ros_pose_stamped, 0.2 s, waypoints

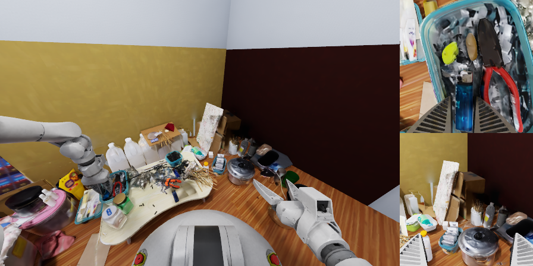R 336 -262 271, 94 -1 -34, -1 -100 1, 119. L 419 547 64, 1 8 -100, 28 -96 -7, 31. Base. Camera 36 24 706, 84 0 -55, 0 -100 0
right_pose: {position: {x: 0.3360, y: -0.2623, z: 0.2709}, orientation: {x: 0.820, y: -0.001, z: 0.573, w: 0.005}}
right_gripper: {position: 0.1191}
left_pose: {position: {x: 0.4193, y: 0.5475, z: 0.0637}, orientation: {x: -0.989, y: -0.142, z: -0.010, w: 0.038}}
left_gripper: {position: 0.0310}
base: {forward: 0.0000, left: 0.0000, turn_left: 0.000}

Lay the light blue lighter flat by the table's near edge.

left_gripper: {position: 0.0309}
base: {forward: 0.0000, left: 0.0000, turn_left: -0.001}
